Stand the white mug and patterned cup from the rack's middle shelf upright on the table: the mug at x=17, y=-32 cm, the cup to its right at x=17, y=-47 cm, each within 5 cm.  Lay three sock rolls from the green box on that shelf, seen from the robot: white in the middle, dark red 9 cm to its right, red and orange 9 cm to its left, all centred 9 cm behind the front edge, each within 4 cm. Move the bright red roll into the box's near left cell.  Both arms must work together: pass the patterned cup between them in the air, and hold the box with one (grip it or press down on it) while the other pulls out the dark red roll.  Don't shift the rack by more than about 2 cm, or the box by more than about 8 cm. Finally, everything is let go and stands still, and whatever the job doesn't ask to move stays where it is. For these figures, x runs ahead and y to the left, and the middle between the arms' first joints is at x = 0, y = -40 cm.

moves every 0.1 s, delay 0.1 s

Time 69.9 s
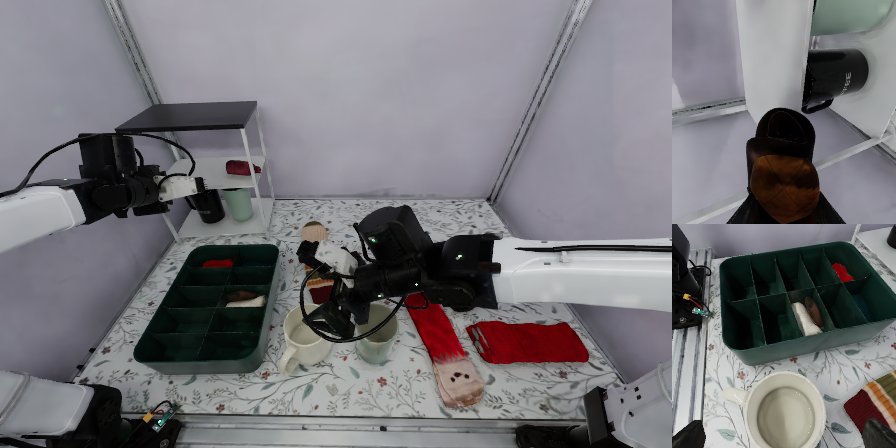C540 R491599323418555516520501598094 L396585394481547586508588454031

L497497554504502500500
L497495555504503500500
L490500547503503499500
L484501538502503499500
L476503528502502499500
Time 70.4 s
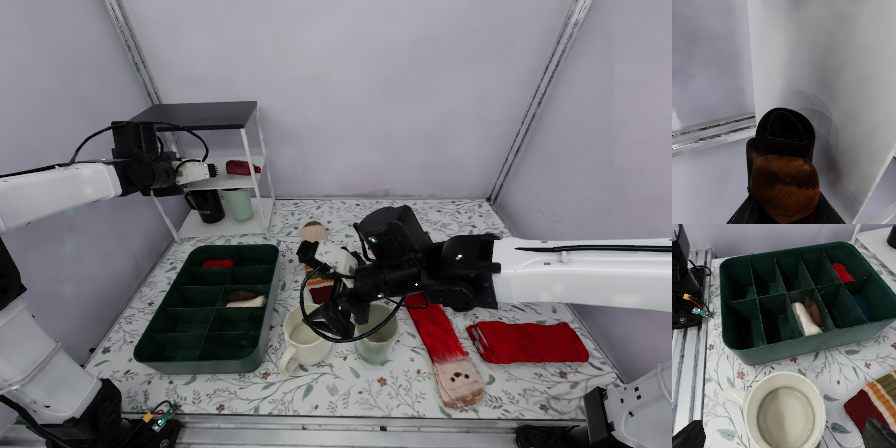C540 R491599323418555516520501598094 L393586416482546587508589455031

L470505524
L475510521
L482514520
L493514513
L500513507
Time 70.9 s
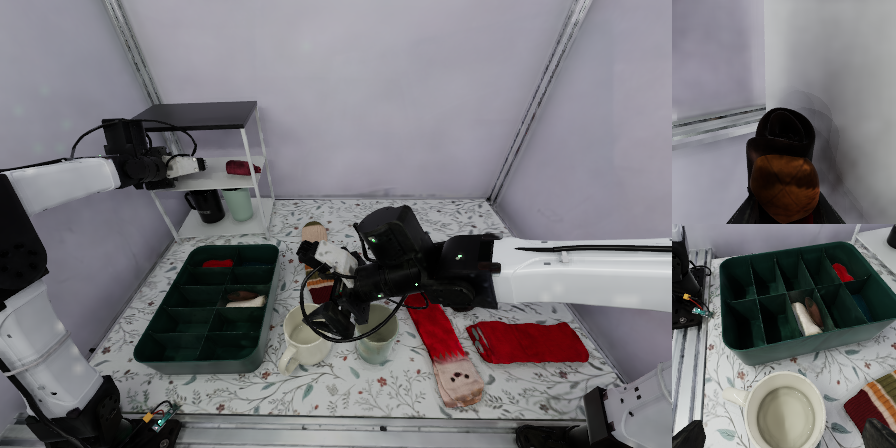C540 R491599323418555516520501598094 L383587424481543588508590458031

L502510502498502499517
L502507501497502499517
L502507501497502499512
L502506500
L502504500
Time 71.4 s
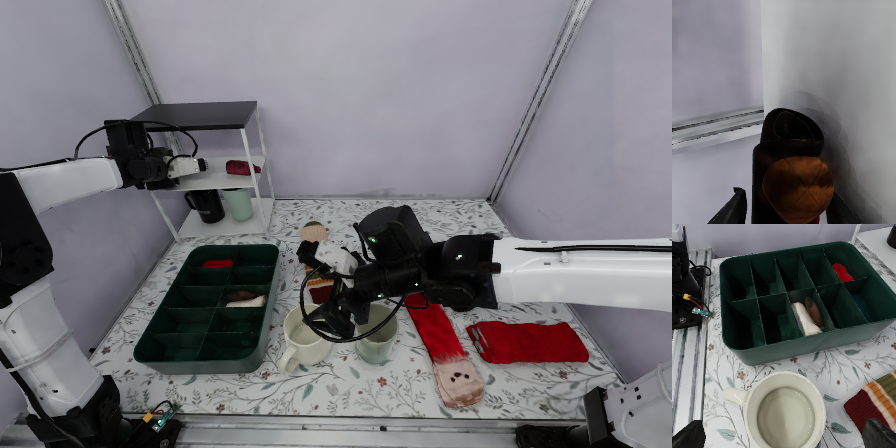C540 R491599323418555516520501598094 L383588424481544588508590457047

L502504500
L502504500
L502504500
L502503500
L501503500
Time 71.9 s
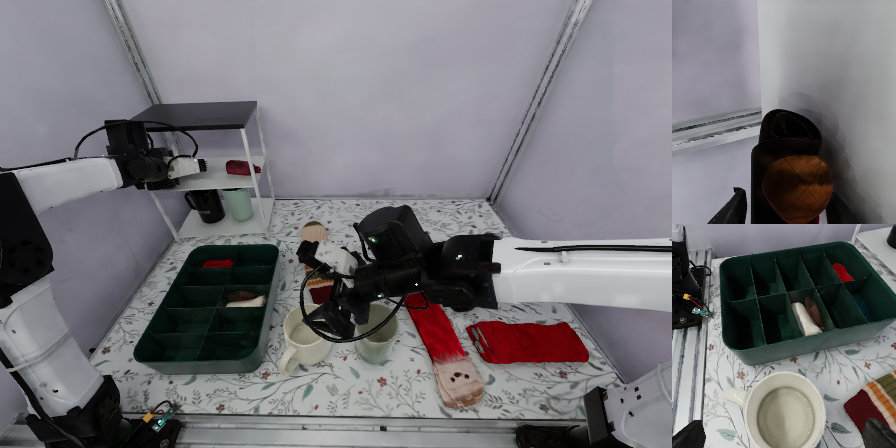C540 R491599323418555516520501598094 L383588424483545588508589456047

L500502500
L499502500
hold
hold
hold
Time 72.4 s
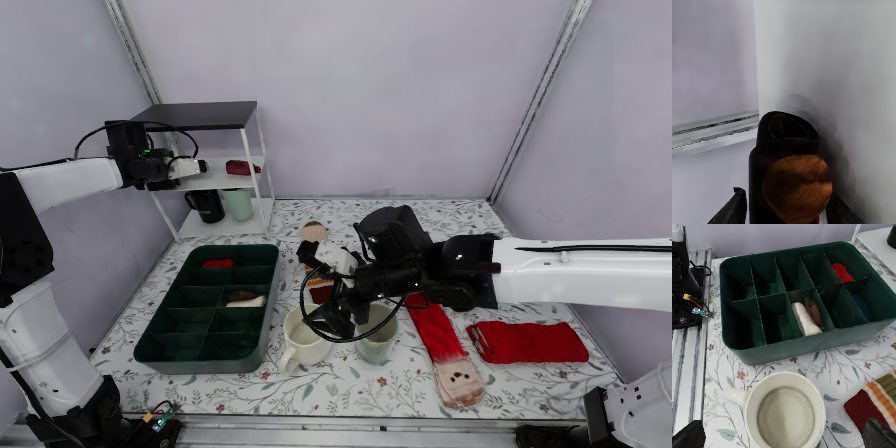C540 R491599323418555516520501598094 L384589424484545588508589456047

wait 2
L501498489
L503496478
L505495464500499500500
L507492453500498500500
L512496440497496497500
L516500431495493495500
L524509422489487486500
